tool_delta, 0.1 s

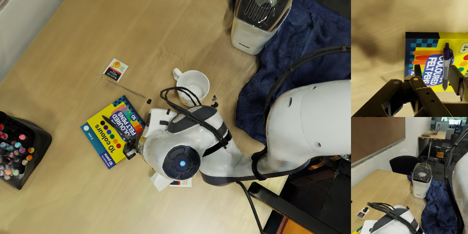R -102 916 211, -33 87 36, -78 -4 -63, 40. Camera 980, 0 96 28, 100 0 0

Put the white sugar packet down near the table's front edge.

R520445491514507524502
